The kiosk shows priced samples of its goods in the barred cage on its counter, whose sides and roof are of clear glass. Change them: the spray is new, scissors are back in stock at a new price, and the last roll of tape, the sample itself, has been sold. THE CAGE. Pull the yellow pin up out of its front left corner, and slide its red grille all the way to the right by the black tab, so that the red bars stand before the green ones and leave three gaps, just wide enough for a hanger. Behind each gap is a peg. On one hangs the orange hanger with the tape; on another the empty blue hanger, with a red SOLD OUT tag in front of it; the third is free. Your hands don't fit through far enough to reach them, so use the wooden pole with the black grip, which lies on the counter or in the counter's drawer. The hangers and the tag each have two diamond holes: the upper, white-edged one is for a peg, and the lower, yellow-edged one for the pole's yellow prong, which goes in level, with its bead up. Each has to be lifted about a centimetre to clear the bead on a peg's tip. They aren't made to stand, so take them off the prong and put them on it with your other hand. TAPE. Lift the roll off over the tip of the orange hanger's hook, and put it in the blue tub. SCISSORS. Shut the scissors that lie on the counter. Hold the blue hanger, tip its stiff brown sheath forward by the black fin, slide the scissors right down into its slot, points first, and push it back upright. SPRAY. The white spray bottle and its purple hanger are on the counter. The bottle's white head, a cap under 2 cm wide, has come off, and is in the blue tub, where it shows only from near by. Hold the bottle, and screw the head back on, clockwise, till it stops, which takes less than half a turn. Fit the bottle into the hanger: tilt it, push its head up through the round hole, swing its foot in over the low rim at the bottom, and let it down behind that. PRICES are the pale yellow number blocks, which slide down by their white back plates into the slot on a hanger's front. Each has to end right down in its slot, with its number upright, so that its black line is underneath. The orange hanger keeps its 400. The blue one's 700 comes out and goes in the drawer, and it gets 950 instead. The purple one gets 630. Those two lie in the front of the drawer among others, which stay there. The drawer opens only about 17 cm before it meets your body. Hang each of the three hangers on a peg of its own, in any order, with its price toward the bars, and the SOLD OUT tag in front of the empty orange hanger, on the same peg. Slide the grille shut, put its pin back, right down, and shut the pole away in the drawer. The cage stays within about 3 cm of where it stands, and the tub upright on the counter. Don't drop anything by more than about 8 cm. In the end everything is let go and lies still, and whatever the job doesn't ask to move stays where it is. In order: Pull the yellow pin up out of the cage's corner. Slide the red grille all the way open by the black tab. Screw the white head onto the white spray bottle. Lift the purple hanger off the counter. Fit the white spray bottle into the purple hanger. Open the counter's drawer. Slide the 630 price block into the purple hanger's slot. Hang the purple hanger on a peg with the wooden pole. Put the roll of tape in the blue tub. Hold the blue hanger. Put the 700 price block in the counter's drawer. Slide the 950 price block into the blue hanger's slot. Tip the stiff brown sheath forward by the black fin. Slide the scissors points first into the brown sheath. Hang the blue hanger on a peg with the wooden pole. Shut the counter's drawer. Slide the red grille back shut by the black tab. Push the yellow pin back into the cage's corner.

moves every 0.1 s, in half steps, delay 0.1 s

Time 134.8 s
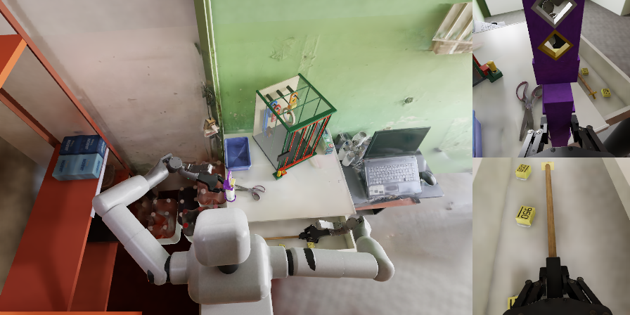C559 R579833333416554495494500600018e618739286 L485775375588542477474500403030e386710330

R504472499e507458521
R506470500
R502482499
R501494497
